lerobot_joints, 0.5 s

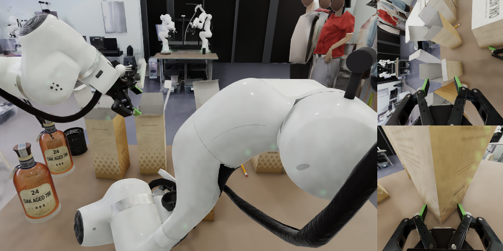R joints 56 38 14 -100 -63 88 147, 403 6 28, 63 -65 -42, -72 -70 0, 81. L joints -56 -26 35 -140 14 164 64, 543 177 315, 60 -41 -69, -78 -9 -62, 68. Camera -159 -14 580, 90 4 -43, 5 -100 0
{"right_j1.pos": 55.8, "right_j2.pos": 38.2, "right_j3.pos": 14.4, "right_j4.pos": -100.0, "right_j5.pos": -63.2, "right_j6.pos": 88.4, "right_j7.pos": 146.8, "right_grip.pos": 100, "left_j1.pos": -56.3, "left_j2.pos": -26.0, "left_j3.pos": 34.6, "left_j4.pos": -140.0, "left_j5.pos": 14.2, "left_j6.pos": 163.8, "left_j7.pos": 63.8, "left_grip.pos": 83}

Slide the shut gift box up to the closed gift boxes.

{"right_j1.pos": 52.7, "right_j2.pos": 31.8, "right_j3.pos": 13.1, "right_j4.pos": -111.0, "right_j5.pos": -65.9, "right_j6.pos": 94.4, "right_j7.pos": 148.4, "right_grip.pos": 100, "left_j1.pos": -61.5, "left_j2.pos": -20.2, "left_j3.pos": 39.5, "left_j4.pos": -138.3, "left_j5.pos": 10.9, "left_j6.pos": 168.1, "left_j7.pos": 66.0, "left_grip.pos": 84}
